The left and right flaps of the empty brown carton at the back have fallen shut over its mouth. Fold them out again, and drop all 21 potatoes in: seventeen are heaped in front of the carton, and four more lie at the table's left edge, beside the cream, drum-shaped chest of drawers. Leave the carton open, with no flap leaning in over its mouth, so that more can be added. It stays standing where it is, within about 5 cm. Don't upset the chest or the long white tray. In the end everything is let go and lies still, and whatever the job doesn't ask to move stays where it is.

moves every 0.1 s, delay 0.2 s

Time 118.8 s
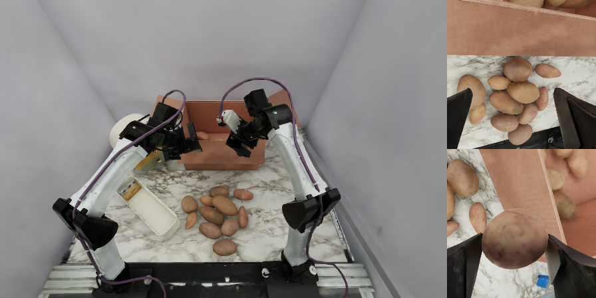C552 R516641366452581533536483592068 L467648359526581553593465508092

R499490524504511507490 L487542472494497516500
R499488526504511507490 L488541475496497515500
R498491524505509506490 L489539480498496513500
R497492523505506505490 L491538483500496512500
R497496519504505503490 L492536484501496510500
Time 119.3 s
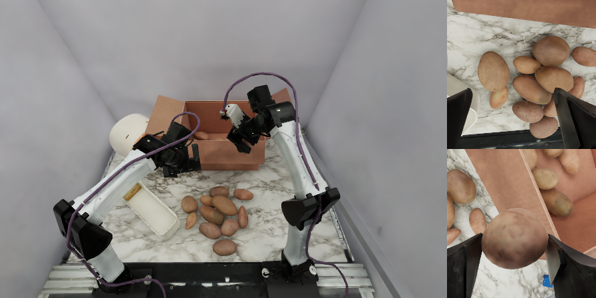C552 R517639368452579538545485588068 L464664347510590543598484511092

R497496518504504503490 L492533485502497510500
R496496518504504503490 L492526489503497508500
R496496518504503503490 L493520493503497507500
R497496517504503502490 L493516496503498505500
R498496513504502502490 L493515495503498505500
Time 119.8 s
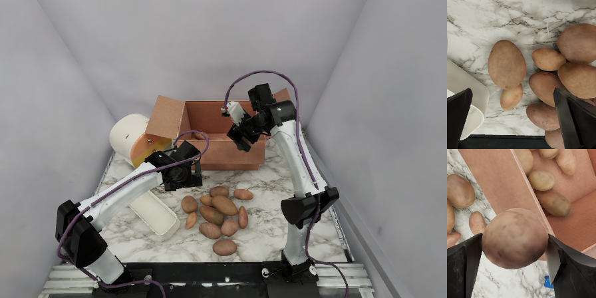C552 R517638370452578540548486587068 L463677339499591540599496513092

R499496507503501501490 L493515494502498505500
R500496502 L494515493502498506500
R501498500 L495515494502499506500
R501499499 L494516493502499506500
R501499499 L494513495502499505500
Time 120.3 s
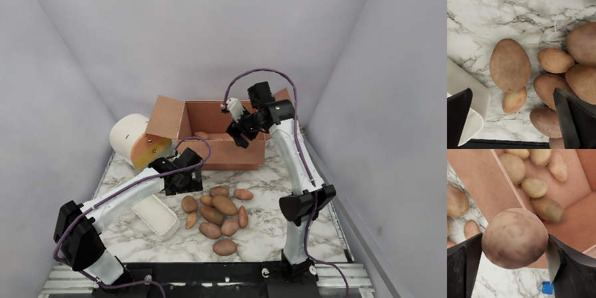C552 R516638374451576543550484585068 L462682337496591541599499513092

R501499498 L494511495502499505500
R501499498 L494510496502498504500
R501499498 L494510495502499505500
R501499498 L493512494501499505500
R501499498 L493512494501499505500
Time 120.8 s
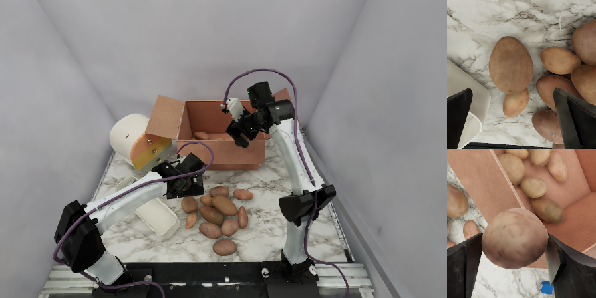C552 R516638374451576543550484585068 L462685335494591542599501513092

L493512494501499505500
L493510495501499505500
L493507497502499504500
L493505498502499504500
L492505498501499504500
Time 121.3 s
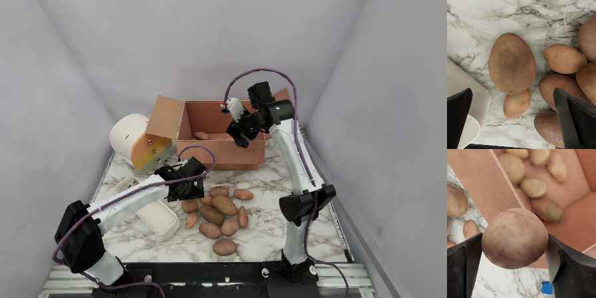C552 R516638374451576543550484585068 L462688333492590542599503513092

L492504498501499504500
L492504498501499504500
L493503498501499503500
L496502499
hold
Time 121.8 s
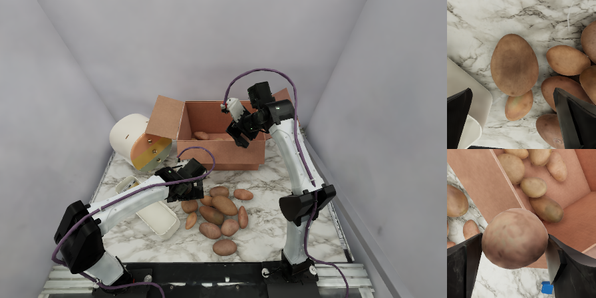C552 R516638374451576543550484585068 L461689333490590543599504513092

hold
hold
hold
hold
R500502500
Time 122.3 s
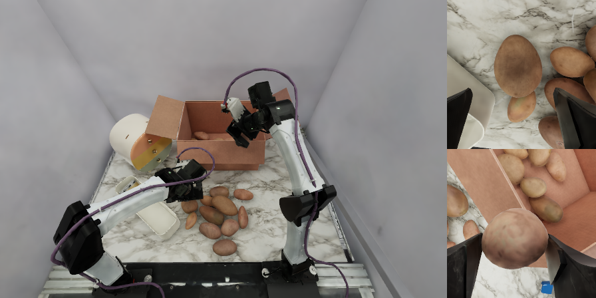C552 R517637374451575544550483585068 L461689333489589544599506514092

R500502500
R499496507503501501490 L500505500499503500500
R497490514507503503490 L500510501499506499500
R497480526512505505490 L501519502499510499500
R496471536516508508490 L502525503499514498500
R497469541515511511490 L505529505499515497500
R498468545514513513490 L506530507500513496500
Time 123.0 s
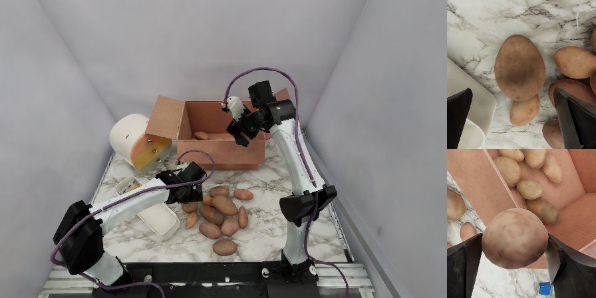C552 R517636376451573547551481584068 L460693332489589544599507510092

R500479548510515515490 L506529509501509496500
R502495551505517515490 L507529509500507496500
R504511551501517515490 L506527508499505497500
R505516551500517516490 L505527507498504498500
R505517551501517516490 L503524504498503499500
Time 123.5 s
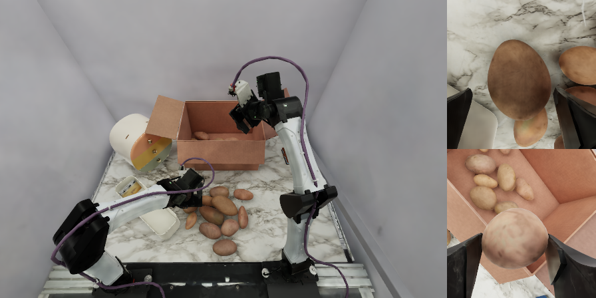C552 R519626387451560563565478573068 L460702333496589546600504501092

R504519551502516517490 L502521502497503499500
R499526549501514516490 L502517502497503499500
R494534546500512514490 L502516502497503499500
R489536539499509512490 L501515501496502500460
R485536535498506510490 L500515499496502500460
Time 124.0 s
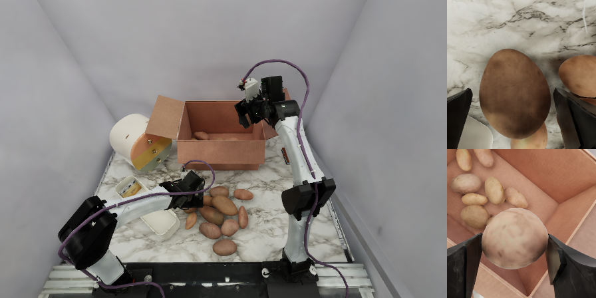C552 R524634399454555570580491559068 L461707334497588547600503500092

R485532529498504508490 L499512499496502500460
R486527525499503506490 L498511498496502501460
R491517516499502504525 L500501499497502501460
R495508509499502503525 L501491500497502500460
R501498498497502501523 L503479502499503499490
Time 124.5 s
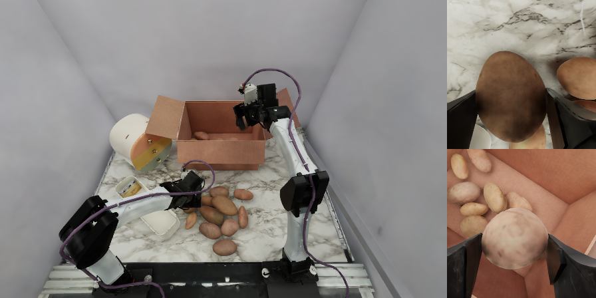C552 R522644405455555570584499555069 L461707335498588547600502500071

R505494487494501499500 L505468504500503499490
R507491477493500498500 L508453505502503497490
R507492470492499497500 L510442505504504496490
R508496469492498496500 L508443503503504496490
R507497468493496495500 L506445505504504497490
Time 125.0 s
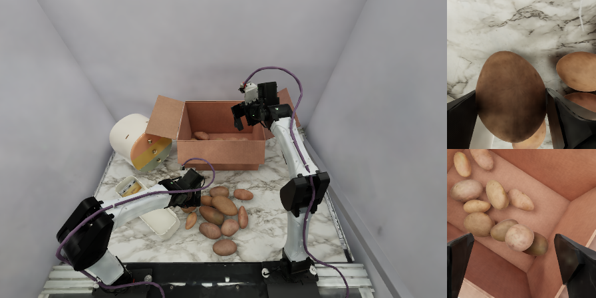C552 R523642402455557569584500554092 L461702334497589546600503500071

R506501467493495495500 L505448506504505498490
R504505467493494495500 L505448508504505499490
R503510462492492495500 L506446514507506498490
R501513459492491495500 L506445520509506497490
R499515466493491496500 L505454519509505497490
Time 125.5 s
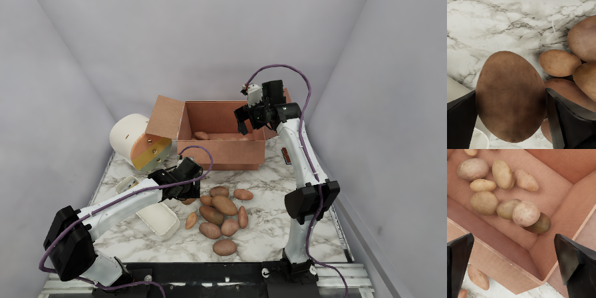C552 R526637391456562565582498557092 L463685337501586551600499498071

R497514466494490496500 L505454523510505498490
R496514467495489496500 L504453527511504498490
R495517469495490497500 L503454529511504498490
R495518469495489497500 L503452533512503498490
R493518470496489497500 L502455533512503499490
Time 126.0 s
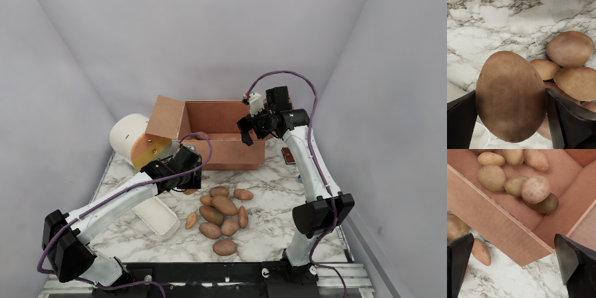C552 R528638378455567559577496564092 L466670342507581559600496493071

R492519470496488497500 L503455535512503499490
R491524467496487497500 L503456537511503500490
R489526466496486496500 L502457537510503502490
R489524473496488497500 L501466531508503502490
R488526475497487497500 L500470527507503503490
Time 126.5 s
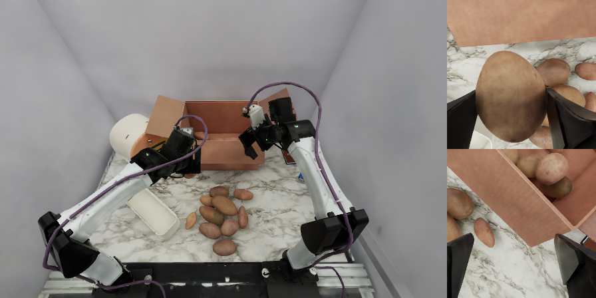C552 R529643365453571553571494571092 L468654352512572568599493490071

R488531474496487496500 L498474524505503503490
R488541471495485495500 L499477524505503503490
R488542472495484495500 L499479524505502502490
R489544478496483496500 L499483521505502502490
R490546482496482496500 L500484521505503502490
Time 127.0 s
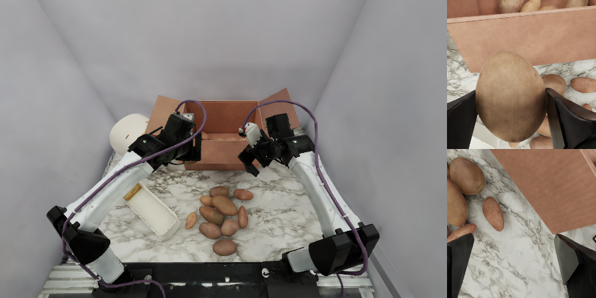C552 R529652353452576544561493579092 L468645360512568572599495488071

R490549485496481497500 L500485522505503501490
R489550487496480497500 L500485523506502501490
R489546490496480498500 L500487519505502500490
R489541492497481499500 L502489515504502500490
R489534495497484501500 L502490512504502500490
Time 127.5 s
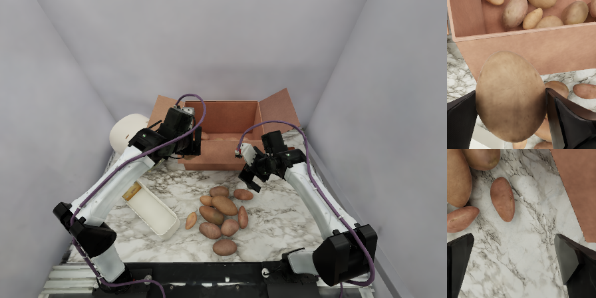C552 R529669346451581532545493589092 L468642364511567574599498487071

R490533495495487501500 L502490512504502499490
R491531495494489501500 L502491512504502499490
R491531495493491501500 L502491512504502499490
R492531494492491502500 L502491511504501499490
R492531493492492502500 L503493508503501499490
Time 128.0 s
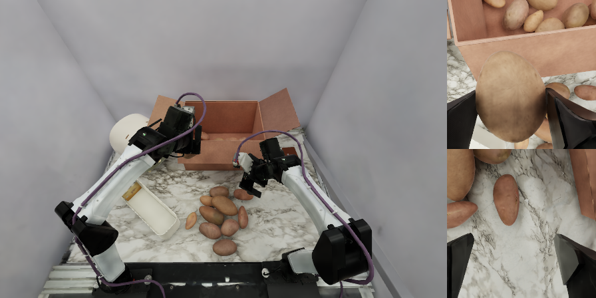C552 R528676344448582525532491594092 L467641365511566574599499487071

R492526494492493502500 L504495505
R493526494492494502500 L504497503
R493525495492495502500 L503498502
R493526495492495502500 L503499501
R494527494491495502500 L502500500
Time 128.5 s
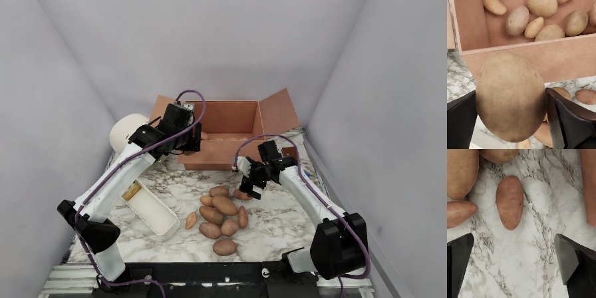C552 R526681344447582521525492596092 L467639367511564576599499486071

R494526494491495502500
R494526494491495502500
R494524493491496502500
R494521492491497502500
R495519492492498502500
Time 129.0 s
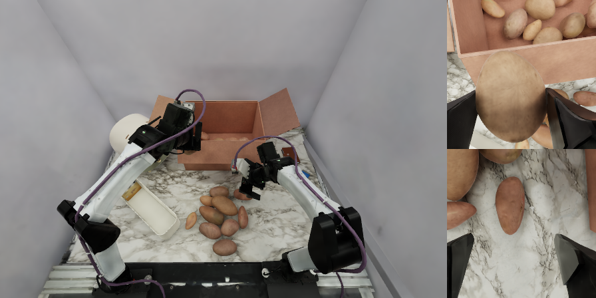C552 R526684344446582518522493597092 L468639368512564576599499486071

R495517492492498502500
R496517492492498502500
R496516492492498502500
R497515493492499502500
R498510494494499501500
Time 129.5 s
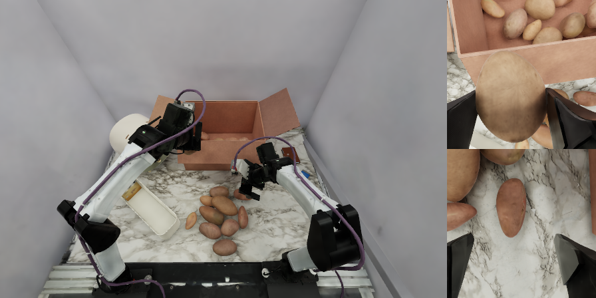C552 R525686344445582516520495598092 L468639368512564576599498486071

R498504496497500501500
R499500497
R500499497
R500499498
hold
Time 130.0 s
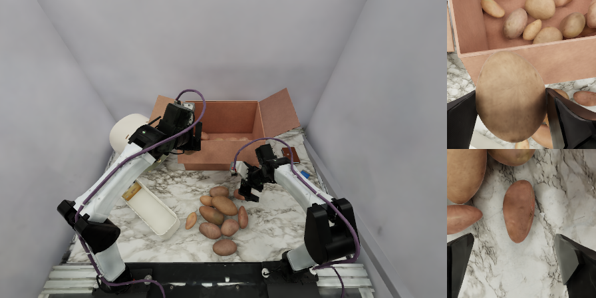C552 R524690343443582511520500598092 L468639368512564576599499486071

hold
hold
hold
R499504500500501502482 L502491506502501499490
R498510502501503504482 L504483512504502498490
R495516505502504506488 L507471521509501496490
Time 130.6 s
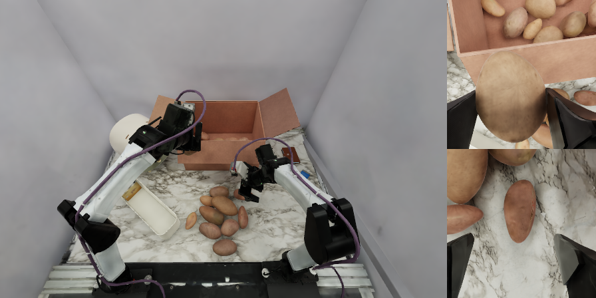C552 R525690342443582511520501598089 L468640368512564576599499486071

R493518510504505508500 L507462528513501495490
R492512514505505508500 L503469525512500497490
R490514517506504507500 L502472531513500498490
R489518518505504507500 L501474536514500499490
R488524516504503505500 L502477545516500500490
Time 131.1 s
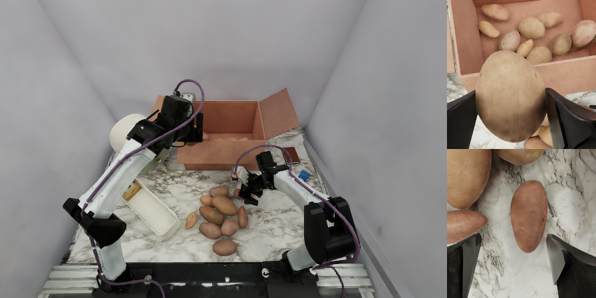C552 R524697340440579511523504597074 L471631373516556581599495484071

R488527514503502504500 L501481551517500500490
R488522514503501503500 L502486552518499499490
R488517514504501502500 L503487553518499498490
R488512512504500502500 L505494549516499498490
R489510509504500502500 L505502546514498499490
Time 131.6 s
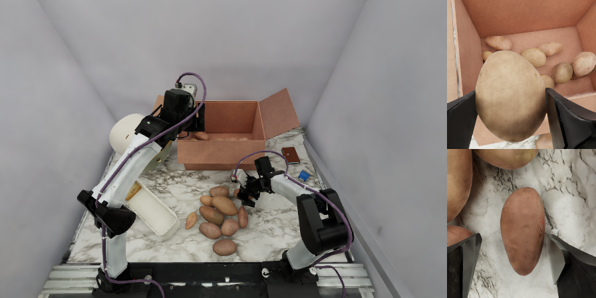C552 R522706343438577514526504597074 L472629388516544588599496484071

R493509507503500501500 L505512540510498500490
R494508507 L504518535507498500490
R495507506502500501460 L501524530504498501490
R495507505502500501460 L499529527502498502490
R496504504501500501460 L497527522502498502490
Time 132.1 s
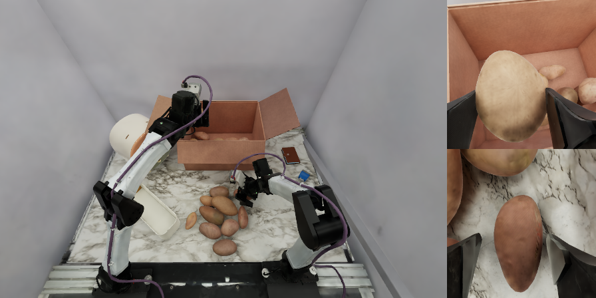C552 R521709344437576515526502597069 L475635401516536592599496484071

R496503502500500500460 L497521518502498502490
R497492503501500501460 L497508510502499502522
R498481504501500501460 L497496505502500502522
R498468507502501501490 L495488495499501502521
R497455510504501502490 L493487484495501504500
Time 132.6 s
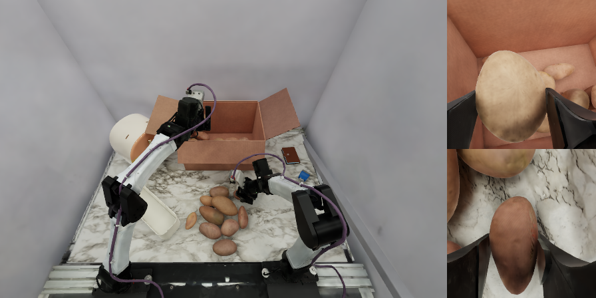C552 R520709345437576516526501597049 L475645406514538591599498485080

R498442515506502502490 L492487475491503505500
R499435516507502501490 L492492467488504507500
R502437512505503500490 L491496463486505508500
R503440508503504499490 L492498459486506508500
R506443507502506499490 L492496457486506507500
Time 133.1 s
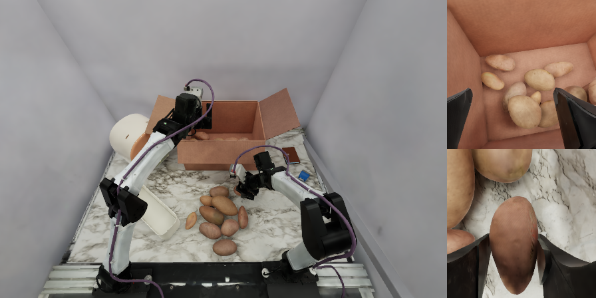C552 R520696345436575517526500597049 L474641402514542590599499485092

R507443507502507498490 L494494455487507507500
R507455508503507498490 L496493463490506505500
R507454510504508498490 L497495461489507506500
R508452512504510498490 L496498458488508506500
R508453514504510498490 L495498460488508506500
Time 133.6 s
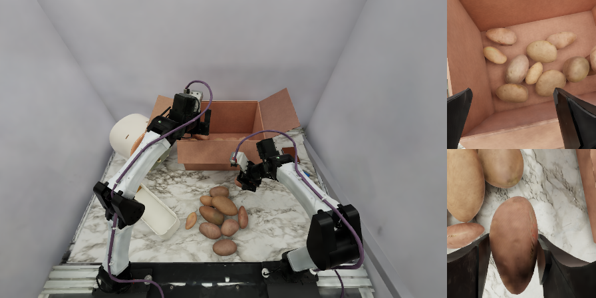C552 R521680346437575518529501596049 L472642392515554583598503480092

R507447519506511500490 L496498456488509506500
R508447519506512500490 L495500454487509506500
R508449519506513500490 L496503455487509506500
R508448523506514501490 L496510452485510507500
R508450526506515502490 L495518451483510509500
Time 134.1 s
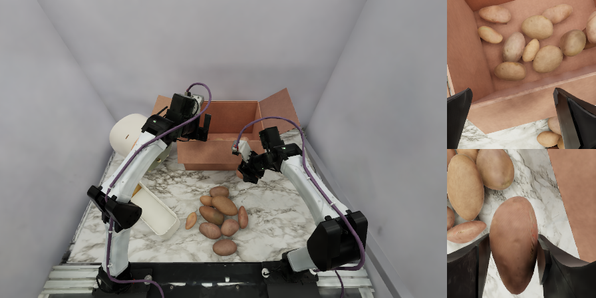C552 R522665349439575525537500593049 L472641382519562576596504473092

R508460525505514501490 L495520457484509508500
R507467527504514502490 L495524455484510509500
R507472527503513502490 L494526452483511509500
R506475527503512502490 L493529448482511509500
R506475527504511502490 L494528447482511508500
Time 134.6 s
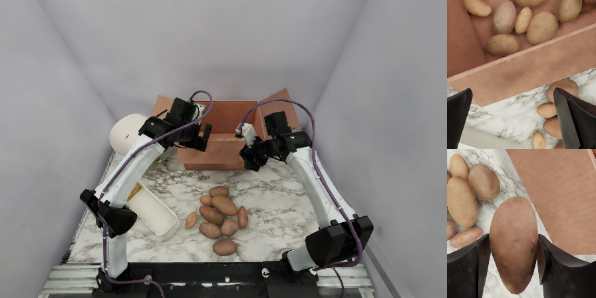C552 R523651355440572535549498587049 L472646371521573565593505464092

R505477525505510502490 L494529449482511508500
R505478524505509501490 L494531450482510508500
R506479525506509501490 L494533451482509508500
R506480526506509501490 L493535451481509508500
R506480527506509501490 L494534451481508508500
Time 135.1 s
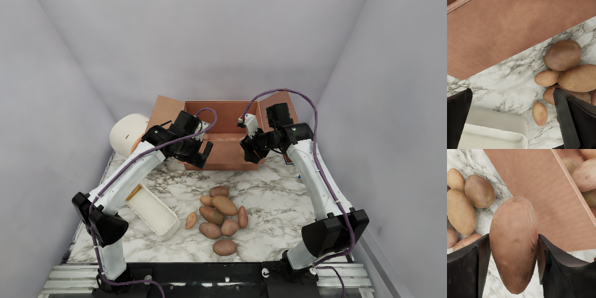C552 R524646360441571539556501583049 L471656357521584550589505454092

R505480528507509501490 L494533453482507508500
R505480529507509501490 L494534453482506508500
R505481528507509501490 L493534452482505509500
R505482525507508501490 L493532454482504508500
R505485520507506500490 L492531455483503508500
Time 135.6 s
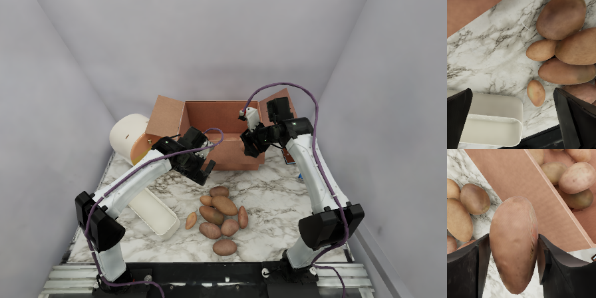C552 R524643365443570543561502579049 L471670344517593533585503447092

R504486517507505500490 L492525460485502507500
R504485516508504500490 L491521464486501506500
R504485516508504500490 L493513470489500505500
R504485516508504500490 L493511473490499504500
R503486515507504500490 L493510474491499504500
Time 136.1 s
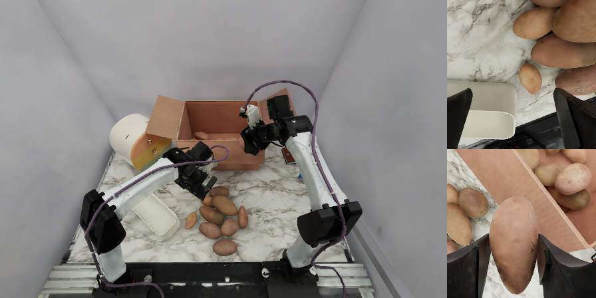C552 R524643366443570544563502578049 L471682334511598519582502443092

R502489513506503500490 L493510474491500504500
R501494509504502500490 L493509475491500504500
R500499505 L493508476491500503500
L494507477491499503500
L493507477492499503500
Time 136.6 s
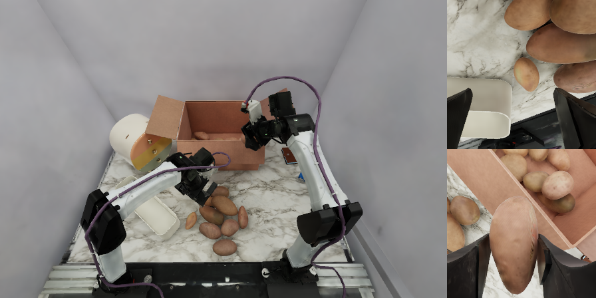C552 R525639370445567550566497575049 L470686329508599514582501443092

L494506478492499503500
R500501498 L494506478492500503500
R500501498 L494505479492500503500
L494506479492500503500
L493504480493499503500
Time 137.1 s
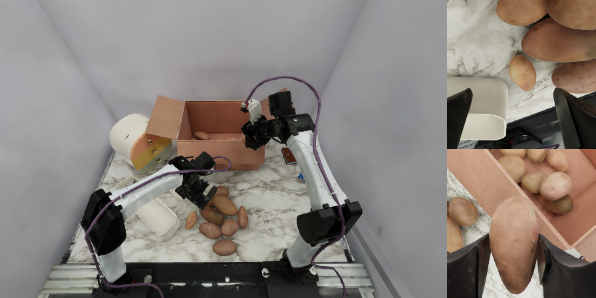C552 R526639371445567551566497575049 L470690326507599511582500443092

L493502482493499503500
L493500484494499503500
L493498485494499502500
L493498485494500503500
L492498484494500503500
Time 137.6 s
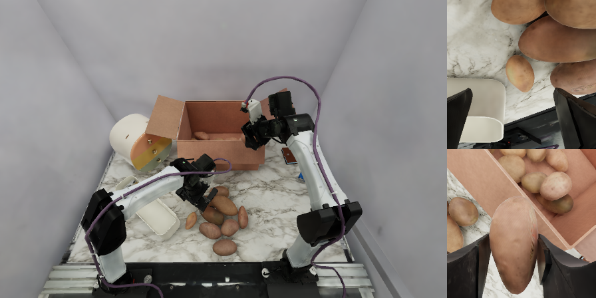C552 R526639371445567551566497575049 L470691325507599510582500443092

L492498485494500503500
L492498486495500503500
L493499490496500503500
L495500494497500502500
L497500497
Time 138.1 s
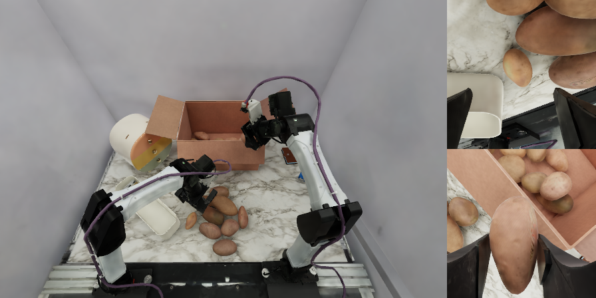C552 R526639371445567551566497575049 L469691322506600506583499444092

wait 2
L501501502
L501501502
L501501502
L501501502
hold
R498493509501502501490 L499508498500502501477
R496487519502506501490 L498515495499504501476
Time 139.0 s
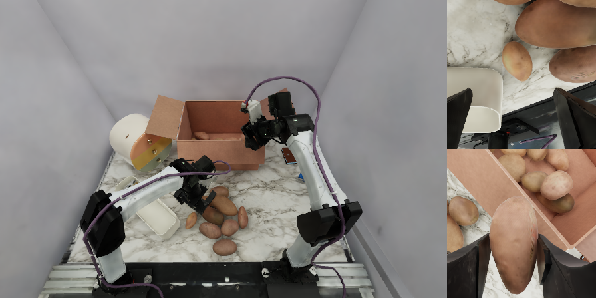C552 R526639371446567551566497575049 L469691321505600504583498444092

R496480531505509503490 L496526491498506502483
R497477540506512504490 L497533490499508501500
R499486545505514505490 L501535494500507500500
R498490550504516505490 L504534497502506499500
R498495553503515505490 L506530501503505497500
